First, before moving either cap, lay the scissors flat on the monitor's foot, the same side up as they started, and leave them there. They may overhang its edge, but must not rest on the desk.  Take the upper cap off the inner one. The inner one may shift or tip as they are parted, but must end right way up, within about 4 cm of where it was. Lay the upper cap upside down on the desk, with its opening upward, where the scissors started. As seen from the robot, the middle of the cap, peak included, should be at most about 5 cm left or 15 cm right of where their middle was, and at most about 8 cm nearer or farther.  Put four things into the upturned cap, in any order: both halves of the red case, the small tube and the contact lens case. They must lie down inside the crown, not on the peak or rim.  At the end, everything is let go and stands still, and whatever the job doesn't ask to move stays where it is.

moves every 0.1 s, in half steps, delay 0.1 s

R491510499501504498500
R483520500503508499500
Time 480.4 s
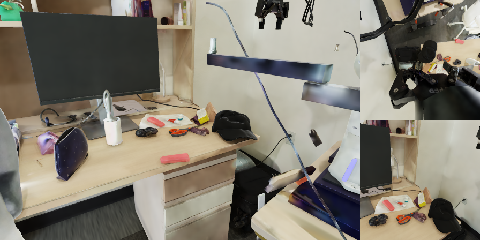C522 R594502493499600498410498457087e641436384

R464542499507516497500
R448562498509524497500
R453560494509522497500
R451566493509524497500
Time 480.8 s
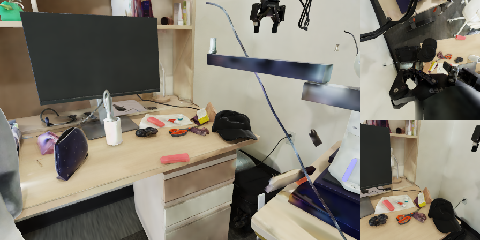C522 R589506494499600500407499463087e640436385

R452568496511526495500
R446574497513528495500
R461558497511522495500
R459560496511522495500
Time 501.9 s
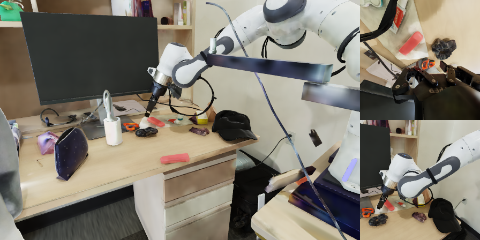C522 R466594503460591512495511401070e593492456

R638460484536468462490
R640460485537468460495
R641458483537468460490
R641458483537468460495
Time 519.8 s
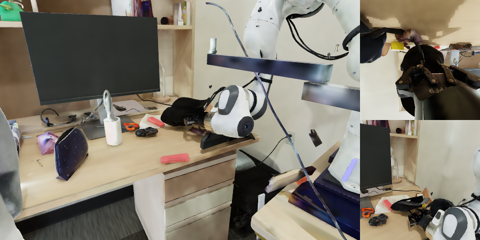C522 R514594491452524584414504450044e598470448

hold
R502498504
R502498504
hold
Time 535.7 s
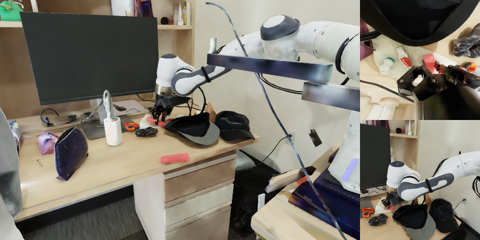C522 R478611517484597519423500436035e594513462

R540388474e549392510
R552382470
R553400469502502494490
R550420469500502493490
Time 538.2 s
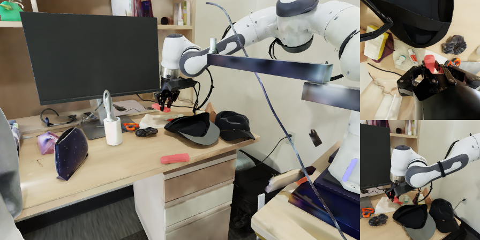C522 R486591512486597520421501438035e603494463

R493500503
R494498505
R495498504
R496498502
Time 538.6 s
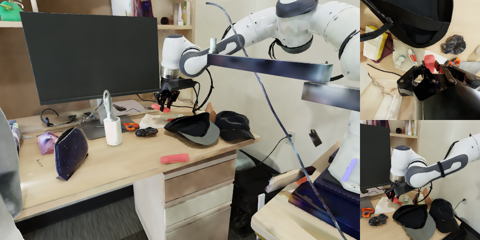C522 R485591512486597519421501438035e603495463

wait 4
R508498496
R520494489502500497490
R543486474504502491490
R568480457505504486490
R571478461505506486490
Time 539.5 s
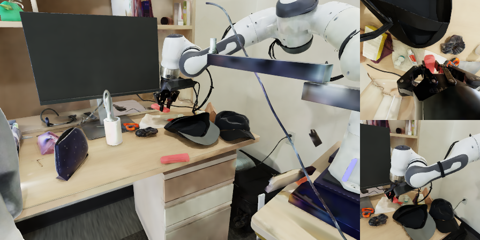C522 R485591511486597519421500438035e604494463

R585472452509506484490
R595472444509506484490
R600472436510506482490
R603476428510506482490e545394463
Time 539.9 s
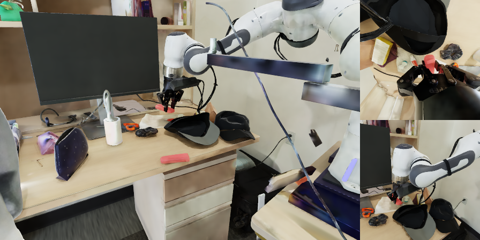C522 R492589504490598519420504440035e608488462

R605478422510506485490e542392456
R602480420510506485490
R601482414508506488490
R598484412507506490490
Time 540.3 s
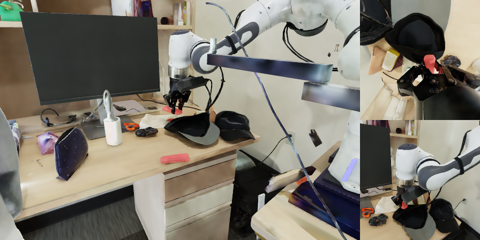C522 R501588494497598521420510441035e612479460

R595484412506506492490
R594492414506506495490
R593500416506504495490
R583502429505504496490e521420442
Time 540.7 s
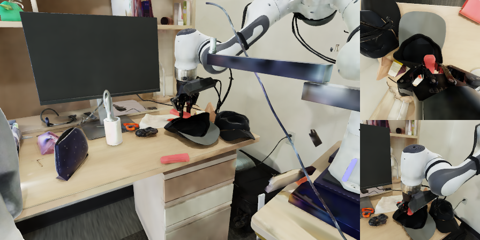C522 R510588482501598522420514442035e616472456

R578518440505504496490e514434449
R574532449507504497490
R562550470507504497490
R550560488507502500490
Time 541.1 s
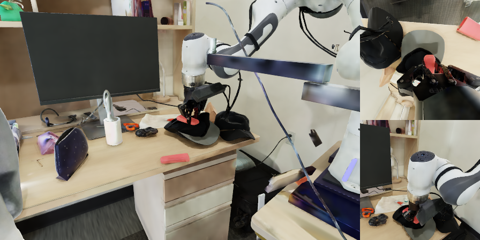C522 R518592472503598522419515443035e618467453

R525556513506502502490
R503548527
R481534538
R464522545504500505490
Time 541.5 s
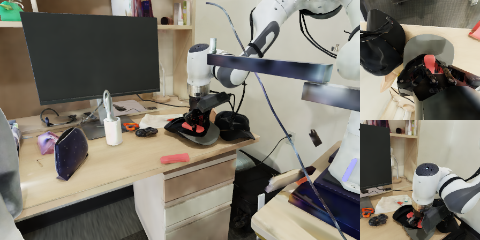C522 R523601475505597524419518444035e617469454

R465514537504500505490e471516504
R466512535504498505490e472514502
R469510530505496503490
R472508529505496503490
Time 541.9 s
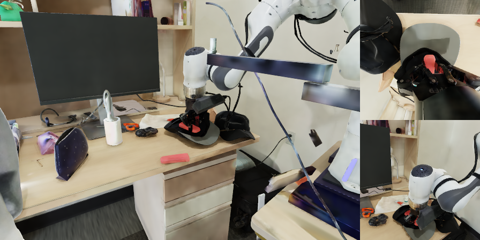C522 R519603480504597525418517445035e614472456

R478506521504496505490
R482508519502496504490
R484508516502494504490
R484508516504494505490
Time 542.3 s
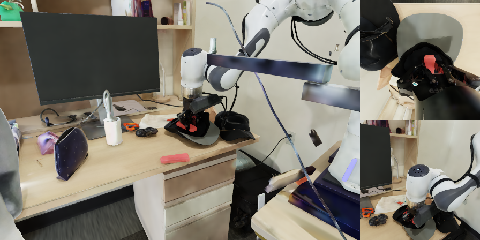C522 R516603483503596527418517446035e612474456

R484508516504494505490
R485508514504496505490
R486508513502496504490
R489506509502496504514
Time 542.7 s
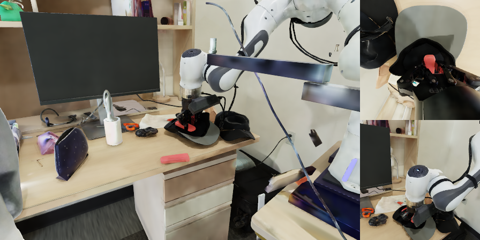C522 R515604486502596528418517445035e611475457

R492504504503496502511
R493504503502496501511
R496504499502496501506
R496504499
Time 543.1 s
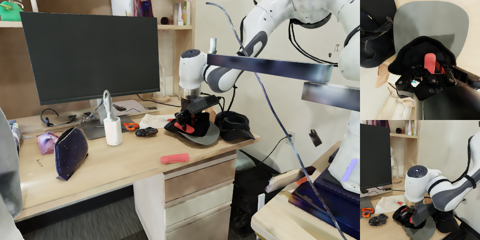C522 R514604486501596528418517445047e611476457

R498504499
hold
hold
hold
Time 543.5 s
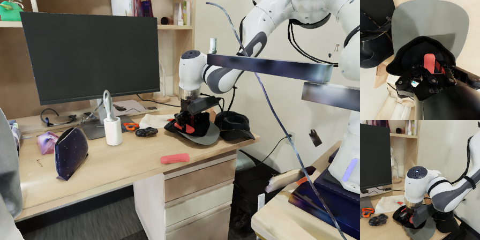C522 R514605486501596528419517444046e610476457

R501496503
R502494501
R502494501
R502494501
R502494501
R504496501
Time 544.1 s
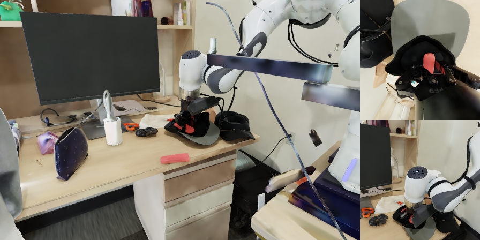C522 R513605486500596529419517444046e610476457

R504498501
R504500498
R504500498
R502500497
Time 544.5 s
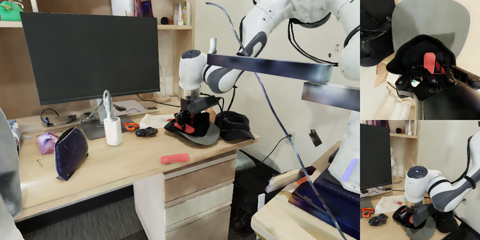C522 R513604487500596529419517444046e610475456

R502500497
R504500498
R504500498
R504500498
R502500497
R503492495
R502484494
R501464488
R498448482497500501500
R496436468497492501500
R500432458496484499500
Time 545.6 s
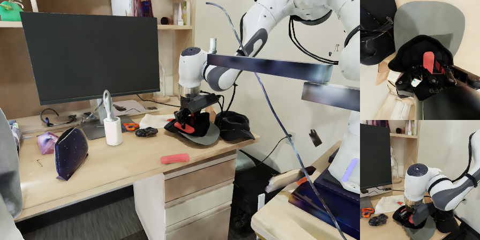C522 R513601485500596529419517444046e610473455

R502444448493472500506
R505458440491462499506
R504472435490454500508
R501478432489450502500e532478493
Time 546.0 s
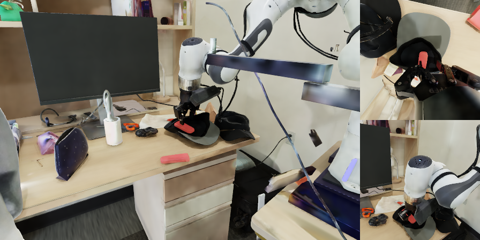C522 R511593478496596528429517432053e613467452

R497480430489448502505e531482494
R493478432489448502500
R490480430489446502500
R489482429491446503500
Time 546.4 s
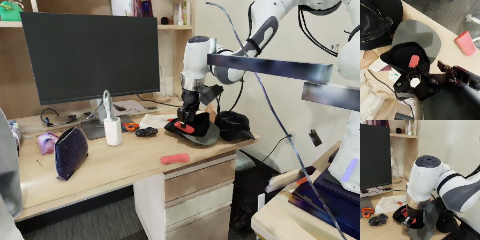C522 R511593467491597521449513415058e615466451

R485490426489446505500
R483498423488448504500
R480504420487446505500
R474510419487446505500
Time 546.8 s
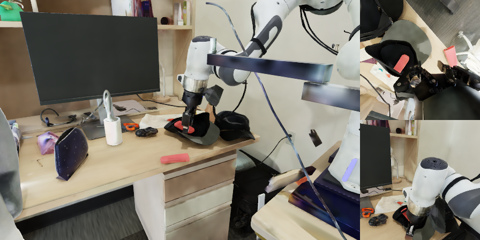C522 R511594456488598515475511404058e617465451

R470510421485450507500e504536529
R467510431485456507500e499538529
R465506442487462508500
R466498462490474508500
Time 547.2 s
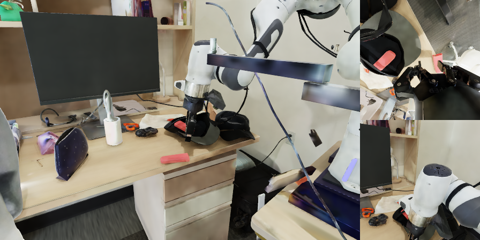C522 R511597445486599506499506400058e616468453

R468496468493480507500
R468496473493482507500
R469494474493484507500
R468494476493484507500
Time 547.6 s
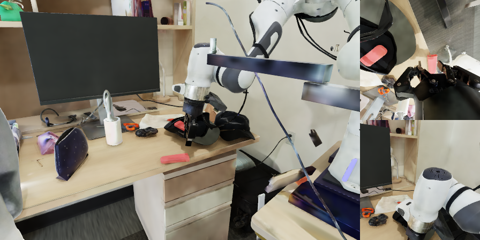C522 R510599440486599502511504401058e615470455

R469494478493486507500
R470492484493490507500
R469492486494492508500
R469492486494490508500
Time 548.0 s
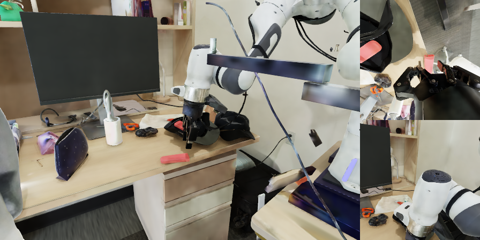C522 R510600437486599500517502402058e615472456

R469490486494490508500
R470490491495494507500
R470488494495496507500
R470486498495498507500
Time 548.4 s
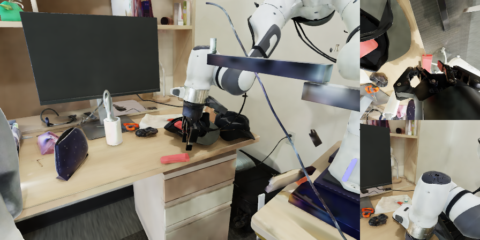C522 R510601435486599498521502402058e615473456

R471486499495500507500
R472486502495500507500
R472486502495500507500
R472486502495500507500
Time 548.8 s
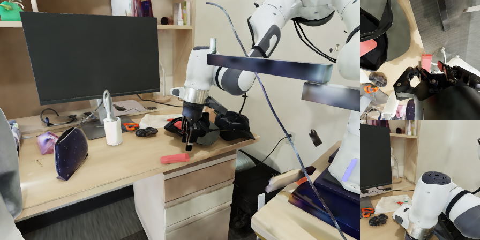C522 R509601434485599498522501402058e614473456

R476488503497500505500
R486492503
R496496502
hold
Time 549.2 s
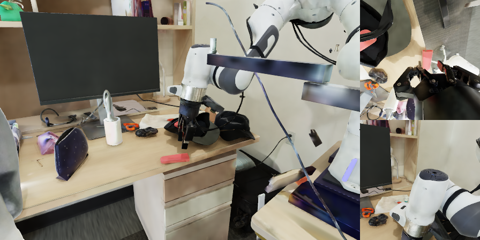C522 R505599434482598497522500402058e614474457

R506500502
R506500502
R507500500
R506500499
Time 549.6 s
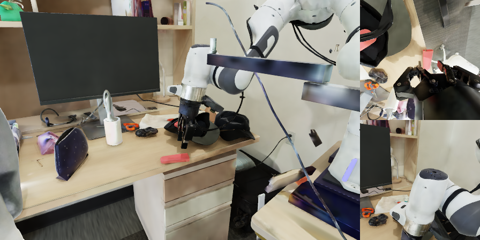C522 R505599435482598496522500402058e615475458

R506500499
R506500499
R507502500
R507502500
R506502499
R504500501
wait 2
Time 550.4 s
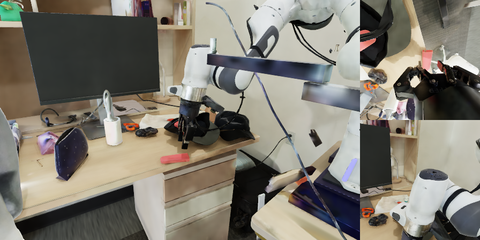C522 R506599434483598496522500402058e615475458

hold
R499504502
R499512502
R497526501
R496540499
R493556500502502501500
R487566498
R481564496
R473558496498504506500
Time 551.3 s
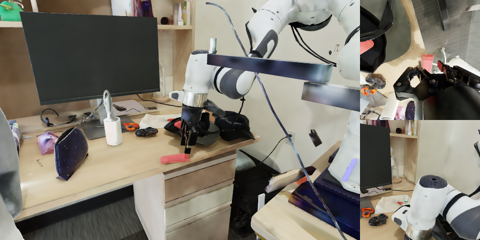C522 R509605435486599497522501403058e613477458

R471546497497504508500
R471536497497504508500
R472526495497502508500
R473520496498502506500
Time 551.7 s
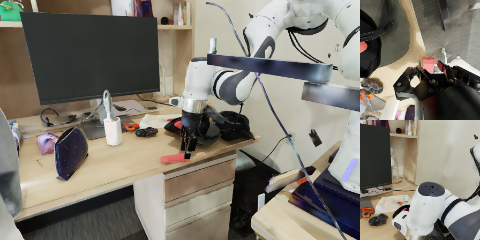C522 R508610435486599497522500402058e611480460

R475518495500502507500
R476518496500502507500
R476518496500502507460
R482516495498502506460
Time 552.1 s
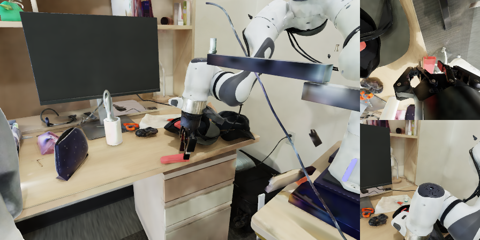C522 R507610435484599497522501402056e611481460

R486510495498502503460
R491506499499502502460
R497502501500500500463
R500502500500500500463
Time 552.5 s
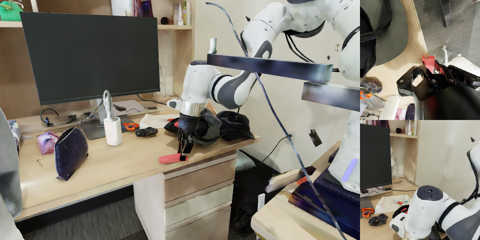C522 R505612434482598497521501402037e609482460

R503502499500500500463
R503502499
R503502499
R506502499
R506502499
R506496499
R506488499
R505470503498502499490
R505450506498506499490
R509422518498514499490e532438476
R513398531501522498490e544418465
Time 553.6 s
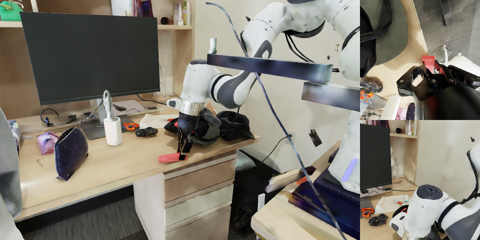C522 R504610435482598496519500402037e610481460

R524390543504528498490
R533390547506532495490
R540412537507528493490
R543432530506522492490
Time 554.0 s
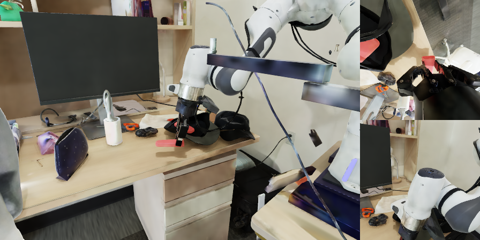C522 R502598440478598497505498400037e614475458

R540456516507514490490
R537470506505508489490
R533478501504504491490
R529480501504502491490
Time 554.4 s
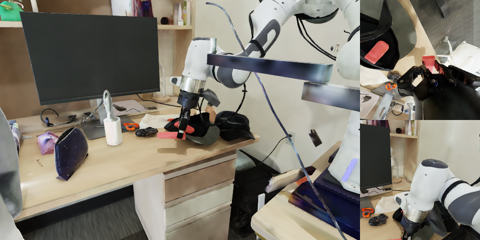C522 R503593443478598499498498400037e617471455

R528480502506502492490
R528480502506502492490
R525480503505502493490
R519486504503500495490
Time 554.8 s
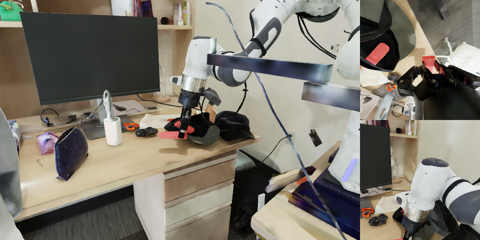C522 R505592443480598499498499400037e618469455

R512492504
R503498502
hold
R494502501
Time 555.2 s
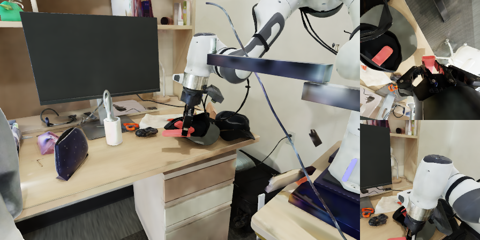C522 R508591443483598501497501400037e619466453

R493502500
R493502500e496502499
R493502500
R493502500
R492502502
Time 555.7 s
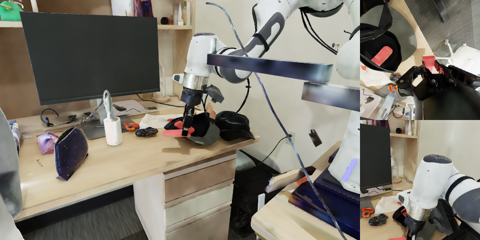C522 R508591443483599501497500400037e619466453

R493502503
R493502503
R492502502
R493502500
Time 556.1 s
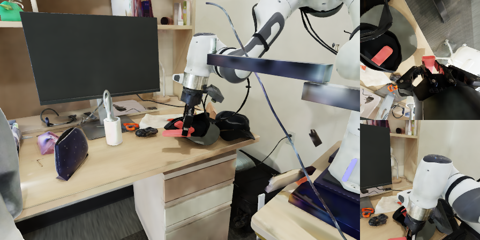C522 R508591443483599501498500400037e619466453

R494502498
R495500497
hold
hold
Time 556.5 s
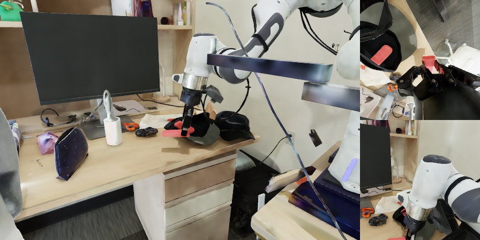C522 R507591443482598500498500400037e618466453

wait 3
R504500505501506498490
R508500510503510499490
R516496523504520498490
R522494535506530495490
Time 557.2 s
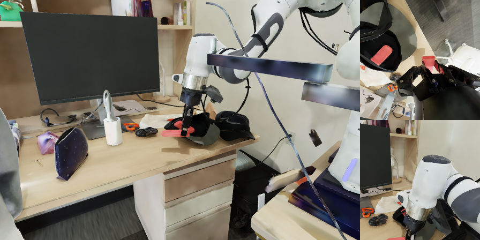C522 R507591443482598500496500400037e618466452

R532488549507542493490
R541486560508550491490
R549484566511556488490
R554484569512558486490
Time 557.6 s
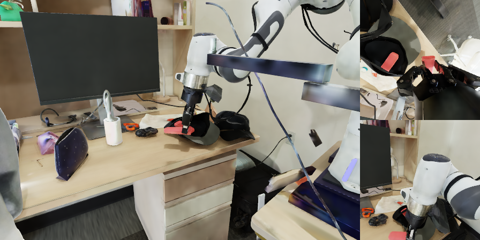C522 R509591449484599504478500402037e618464450

R559484570512558486490
R560484568513558485490
R561486567511558484490e496460456
R562486565511558484490
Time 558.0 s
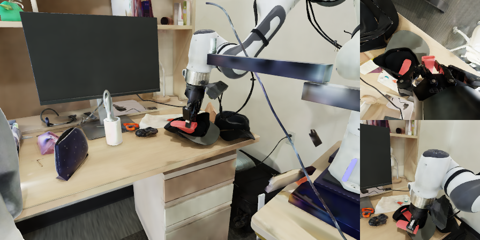C522 R515589459490599510452504412037e618459446

R562488565511558484490
R560488564511558484490
R561498559509552484490
R562510555509546484490
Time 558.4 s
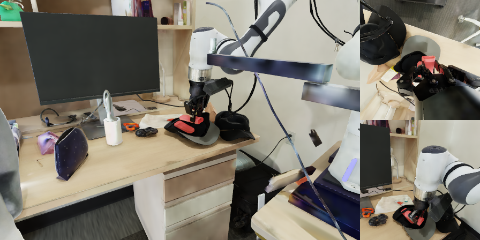C522 R521587469498599515431509429037e618456442

R562532548506536485490
R559550541504526488490
R546564539502516490490
R531572539501510491490
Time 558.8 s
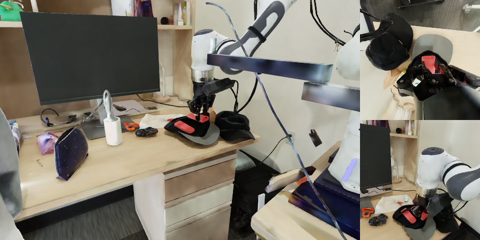C522 R529590479505598518420515442037e617456443

R507570539501506496490e480550547
R490564539e477556550
R487552525
R482544522498500499490
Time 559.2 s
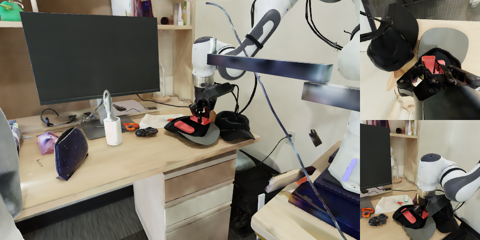C522 R530595485506598519419516444037e615459445

R485540519501500498490
R487540518
R494538513
R497538508499500497490
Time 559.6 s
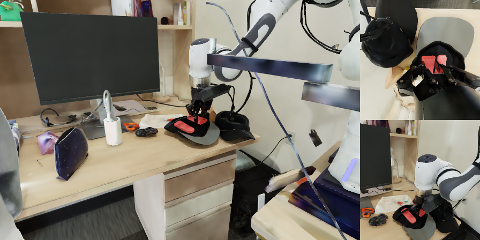C522 R526596490505598521418516444037e613462448

R498538506
R501540506
R499540504499500497490
R503540499
